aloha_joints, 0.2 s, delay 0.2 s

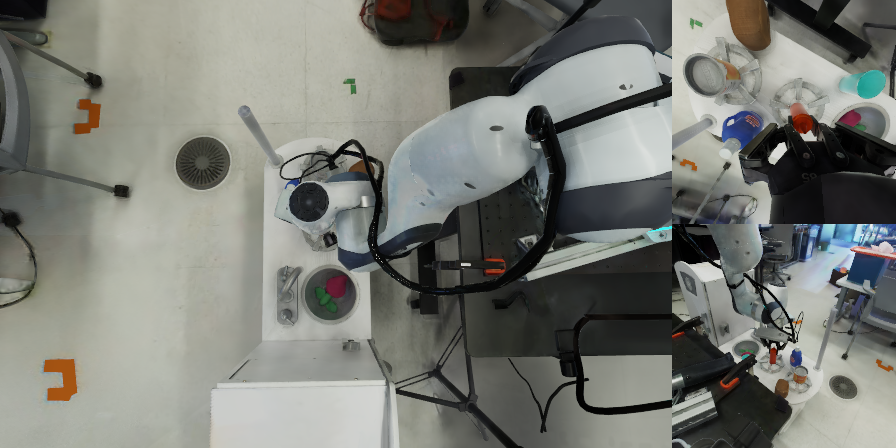R joints 4 77 0 -81 -5 157 -21, 622 44 89, -3 -2 -100, -49 87 -1, 33. Camera 581 166 1035, 0 -13 -99, -100 -3 0
[0.063, 1.347, 0.000, -1.412, -0.083, 2.737, -0.372, 0.37]

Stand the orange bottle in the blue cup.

[0.083, 1.124, 0.000, -1.667, -0.090, 2.765, -0.361, 0.00]
